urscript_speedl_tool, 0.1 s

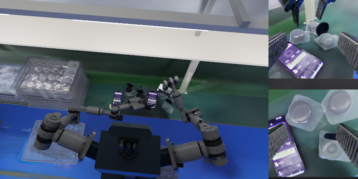R 281 1156 658, 18 94 29, 86 -1 -51, 71. L 166 1129 587, 85 34 40, 42 0 -91, 74. Camera 1249, 2 85 52, 100 -2 0

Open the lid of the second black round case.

speedl(in_tool([0.012, -0.059, 0.050, -0.03, -0.10, -0.08]), a=5) # right
rq_move(22) # right
speedl(in_tool([0.000, 0.000, 0.000, 0.00, 0.00, 0.00]), a=5) # left
rq_move(16) # left
